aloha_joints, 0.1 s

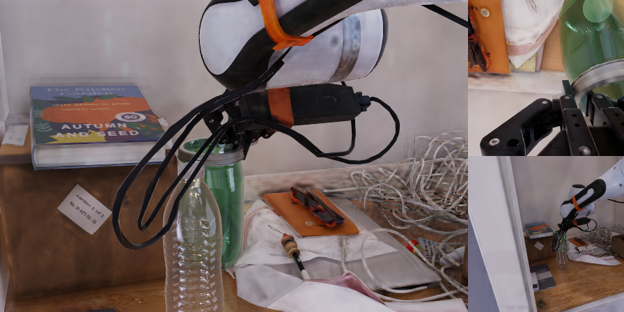R joints 5 66 1 -50 -3 149 2, 916 100 158, 53 6 -85, -11 99 0, 13. Camera 142 350 405, 91 -29 -30, -30 -95 0
[0.095, 1.151, 0.021, -0.879, -0.045, 2.600, 0.040, 0.15]

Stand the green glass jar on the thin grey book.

[0.095, 1.138, 0.023, -0.891, -0.042, 2.601, 0.039, 0.00]
